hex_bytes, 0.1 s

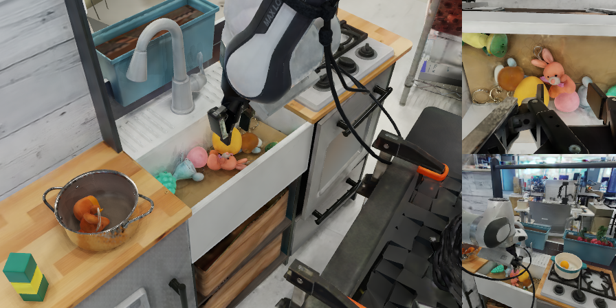R 9 641 669, -8 99 8, -69 1 -73, 49. Camera 823, 0 72 69, 100 0 0

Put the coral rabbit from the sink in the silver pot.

8027FF87F800800800731
